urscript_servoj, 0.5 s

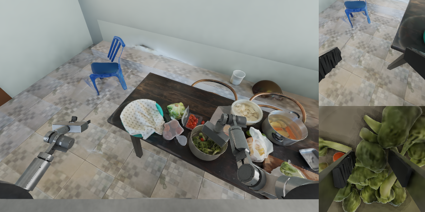R joints 121 -93 -50 -54 -29 76 37, 542 -357 39, 0 0 -100, -75 -66 0, 50. L joints 83 81 -92 -81 12 43 -18, 636 527 164, 74 -1 -67, -3 -100 -1, 96. Torso joints 292. Base. Camera 65 -1 1028, 63 0 -77, 0 -100 0
servoj([2.1105, -1.6189, -0.8711, -0.9363, -0.5065, 1.3273, 0.6512]) # right
rq_move(123) # right
servoj([1.4516, 1.4059, -1.6112, -1.4113, 0.2074, 0.7563, -0.3076]) # left
rq_move(0) # left
set_torso([0.292])
set_base([0.000, 0.000, 0.0000])

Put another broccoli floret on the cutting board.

servoj([2.1092, -1.6182, -0.8687, -0.9328, -0.5070, 1.3210, 0.6598]) # right
rq_move(157) # right
set_base([0.000, 0.000, 0.0002])
